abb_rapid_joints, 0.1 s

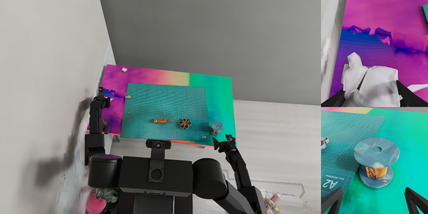R joints 25 44 -7 -97 -40 17 7, 342 -386 50, 88 29 -38, 30 -95 -1, 84. L joints 24 -23 6 72 20 -12 -55, 559 401 55, 69 1 -72, 1 -100 -1, 55. Camera -159 -8 1228, 51 1 -86, 7 -100 2
T_ROB_R: MoveAbsJ [25.0,43.9,-7.2,-97.4,-40.2,17.4,7.0], vmax, fine, tool0;
T_ROB_R: g_MoveTo 83.9;
T_ROB_L: MoveAbsJ [23.6,-23.4,6.0,71.9,20.5,-11.8,-54.9], vmax, fine, tool0;
T_ROB_L: g_MoveTo 54.7;

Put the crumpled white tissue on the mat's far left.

T_ROB_R: g_MoveTo 85.0;
T_ROB_L: MoveAbsJ [23.5,-23.8,6.6,72.5,20.8,-11.5,-54.8], vmax, fine, tool0;
T_ROB_L: g_MoveTo 50.5;
